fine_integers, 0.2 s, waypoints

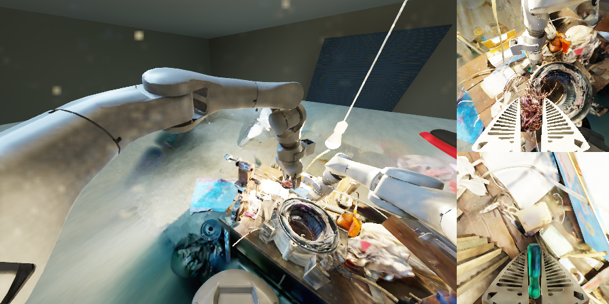R 510 -421 21, -1 22 -98, 41 -89 -21, 25. L 451 -249 316, 11 -32 -94, -95 -31 -1, 45. Base. Camera 51 27 760, 83 1 -56, 0 -100 -1
50992,-42116,2138,-28558,-6172,-495,2548,45139,-24948,31591,23571,-17115,4179,4506,0,0,0

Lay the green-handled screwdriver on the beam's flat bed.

50808,-42196,2123,-28475,-6483,-403,0,45128,-24953,31577,23566,-17111,4188,0,-4,-5,-2
